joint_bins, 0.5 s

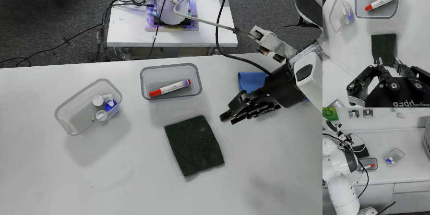R joints 26 24 -8 -93 -32 109 20, 652 98 117, 11 -55 -82, -18 81 -57, 34. Camera 845 -60 552, -46 0 -89, 0 100 0

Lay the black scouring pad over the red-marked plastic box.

140 142 125 119 91 133 155 101
